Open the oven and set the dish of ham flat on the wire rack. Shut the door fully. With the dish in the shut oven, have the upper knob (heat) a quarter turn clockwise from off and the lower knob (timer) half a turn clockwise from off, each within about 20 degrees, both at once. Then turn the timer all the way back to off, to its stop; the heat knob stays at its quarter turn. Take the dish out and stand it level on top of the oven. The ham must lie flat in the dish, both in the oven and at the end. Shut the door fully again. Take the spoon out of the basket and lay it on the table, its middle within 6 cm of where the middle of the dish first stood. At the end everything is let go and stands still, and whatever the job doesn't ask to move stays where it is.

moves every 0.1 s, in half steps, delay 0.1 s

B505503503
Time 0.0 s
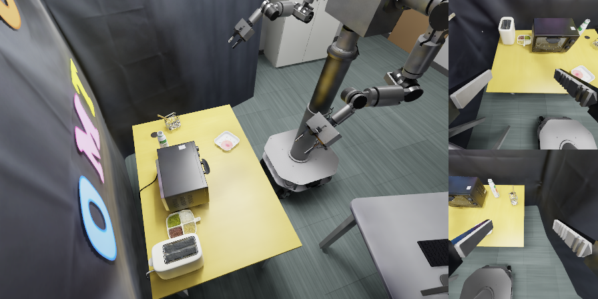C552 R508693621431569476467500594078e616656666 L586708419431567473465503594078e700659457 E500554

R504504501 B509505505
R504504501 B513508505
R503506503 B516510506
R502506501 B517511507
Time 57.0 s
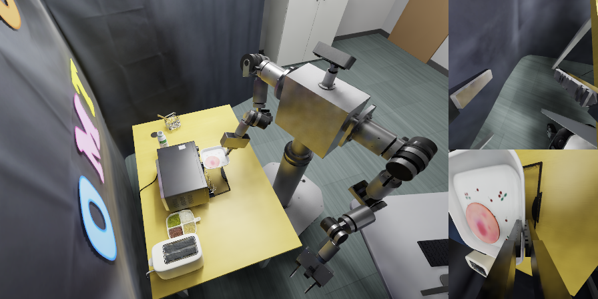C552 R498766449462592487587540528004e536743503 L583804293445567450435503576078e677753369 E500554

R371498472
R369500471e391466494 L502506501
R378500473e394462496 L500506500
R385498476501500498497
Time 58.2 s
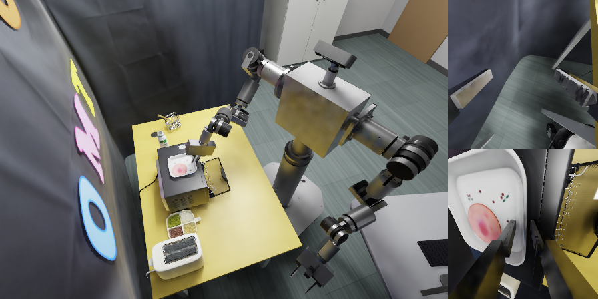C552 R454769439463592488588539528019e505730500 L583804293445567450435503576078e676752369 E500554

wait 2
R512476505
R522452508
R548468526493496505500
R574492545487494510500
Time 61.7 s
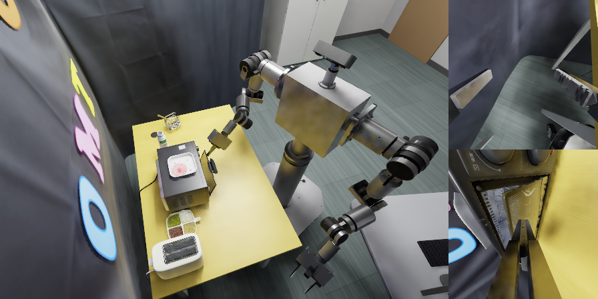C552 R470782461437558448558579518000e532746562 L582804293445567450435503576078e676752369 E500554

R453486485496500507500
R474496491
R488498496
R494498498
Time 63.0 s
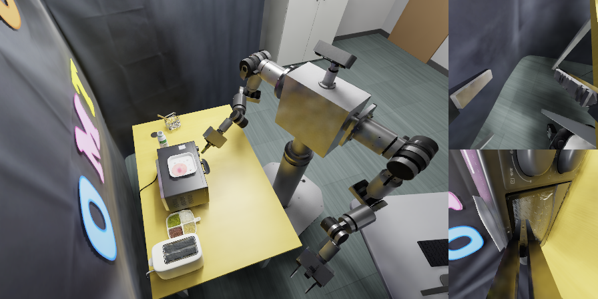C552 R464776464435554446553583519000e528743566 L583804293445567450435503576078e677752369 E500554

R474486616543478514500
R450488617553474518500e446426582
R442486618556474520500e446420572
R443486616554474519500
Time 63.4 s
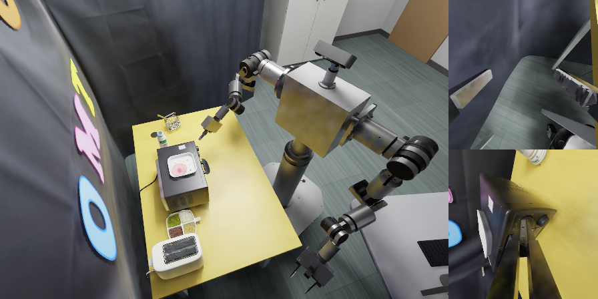C552 R457773488436562456537576554000e520729584 L583804293445567450435503576078e676752369 E500554

R442486618556474520500
R440484617556474520500
R434488612556472520500
R428490609558470521500e479412532
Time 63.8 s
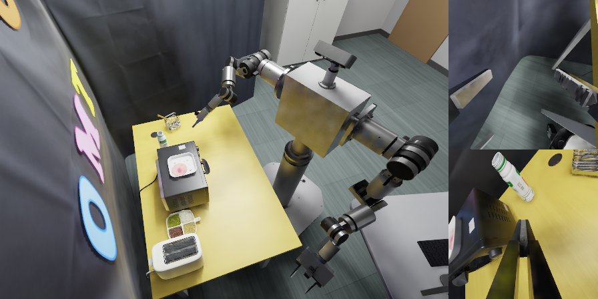C552 R445771512433568470513550586000e509708597 L583804293445567450435503576078e676752369 E500554

R418496603552474519514e485432521
R413504594543480514510
R402508582540482515514
R395512574537482515511
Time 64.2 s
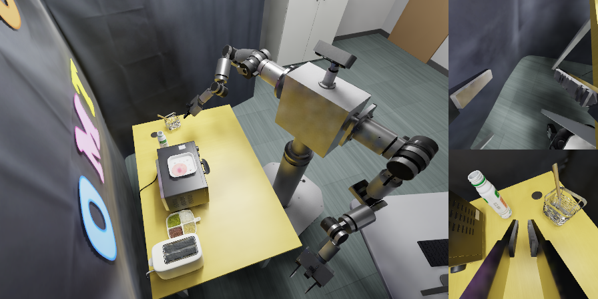C552 R428771534429568483491515598016e505694601 L583804293445567450435503576078e676752369 E500554

R396514567534482512515
R400514563531484513512
R421512546524488509509
R443510531518490507506
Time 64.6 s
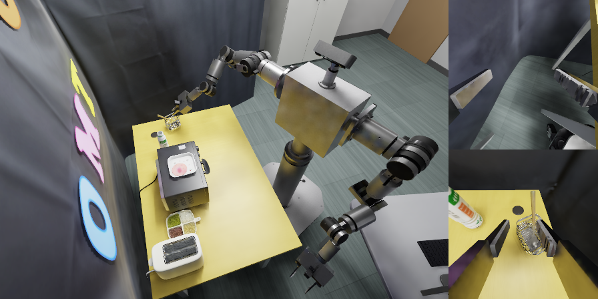C552 R406775549424564491479489597037e501694598 L583804293445567450435503576078e676752369 E500554

R470502514509496505500
R493500502
hold
hold
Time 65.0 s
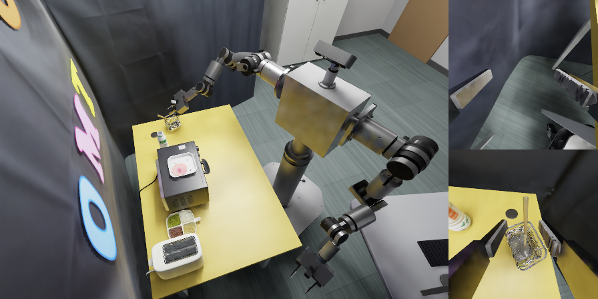C552 R401776551423563492476483596040e499697596 L583804293445567450435503576078e676752369 E500554

hold
R477516502
R459532503
R453538498498498499494
R451540496498498499494
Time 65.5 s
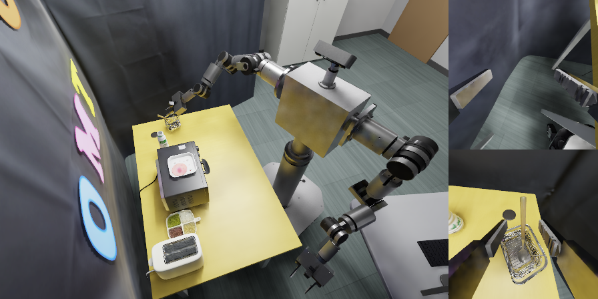C552 R396780552423563492476482595039e498701593 L582804293445567450435503576078e676752369 E500554

R455534495497498500495
R462528492
R467526493
R469526493
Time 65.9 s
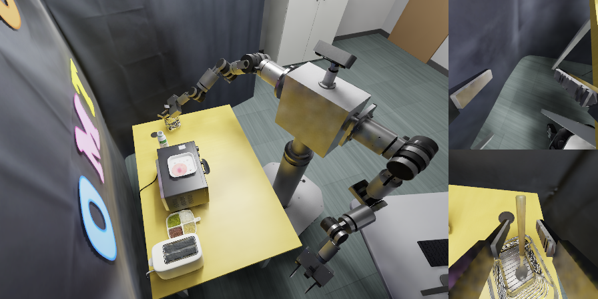C552 R387788552423563491475483595034e495709586 L583804293445567450435503576078e676752369 E500554

R482514493500500500481
R495502496500500500481
R500498500500500500493
hold
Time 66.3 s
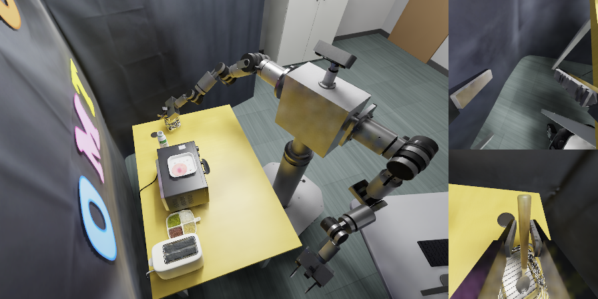C552 R384791551423563491475483595017e493712582 L583804293445567450435503576078e676752369 E500554

hold
hold
R500500500500500500485
R500500500500500500485
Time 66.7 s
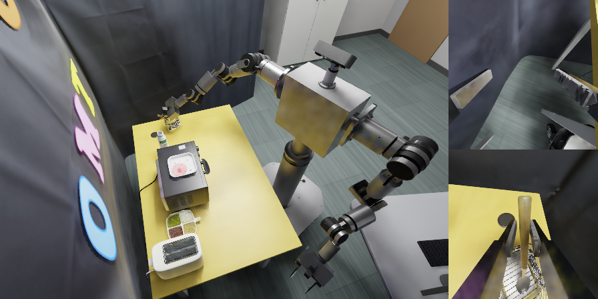C552 R384790551423563491475483595014e493712582 L583804293445567450435503576078e676752369 E500554

R500500500500500500490
R500500500500500500490
R500500500500500500490
R485480493
R470460486
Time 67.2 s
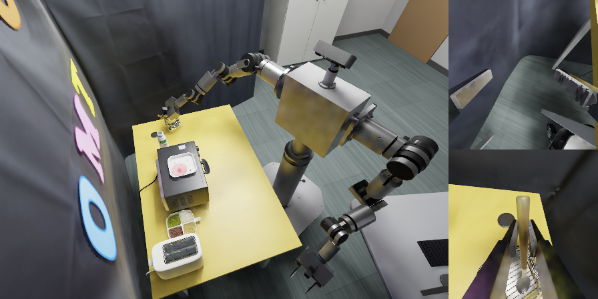C552 R383790550423564490474483595011e493711582 L583804293445567450435503576078e676752369 E500554

R467438486
R473428489
R484408497
R494392501
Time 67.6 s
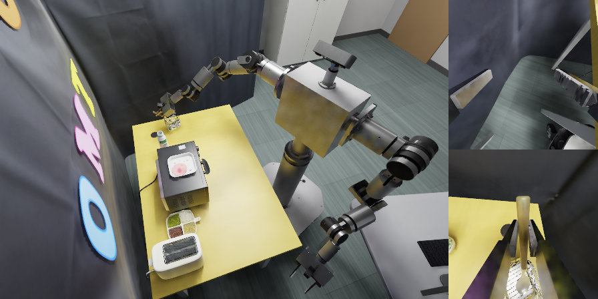C552 R378777547424564490474483595011e488702582 L582804293445567450435503576078e676752369 E500554

R498406506
R498428506
R499462502
R499488502
